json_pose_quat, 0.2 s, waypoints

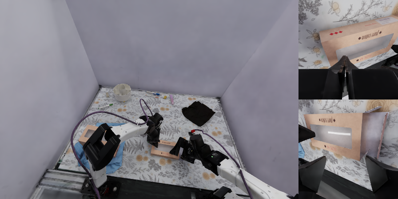R 202 -103 62, 41 46 -79, -8 -84 -54, 84. L 247 20 48, 5 -37 -93, -10 -93 36, 0. Camera -42 64 805, 66 4 -75, 10 -99 3
{"right": {"position": [0.202, -0.103, 0.062], "rotation": [0.266, -0.940, 0.099, -0.191], "gripper": 0.084}, "left": {"position": [0.247, 0.020, 0.048], "rotation": [0.185, 0.981, -0.045, 0.033], "gripper": 0.000}}

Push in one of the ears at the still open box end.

{"right": {"position": [0.216, -0.092, 0.060], "rotation": [0.266, -0.938, 0.093, -0.203]}, "left": {"position": [0.249, 0.031, 0.035], "rotation": [0.159, 0.986, -0.035, 0.036]}}
